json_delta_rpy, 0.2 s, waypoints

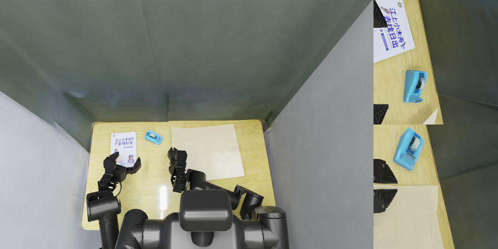R 405 127 61, 76 21 -61, 1 -95 -31, 9. L 373 347 119, 78 -21 -59, -27 -96 -1, 108. Camera 44 33 1278, 39 1 -92, -2 -100 -2

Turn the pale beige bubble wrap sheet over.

{"right": {"position": {"x": -1.5, "y": 8.2, "z": -12.5}, "rotation": {"roll": -1.1, "pitch": -0.1, "yaw": 0.6}, "grip": 0.00}}
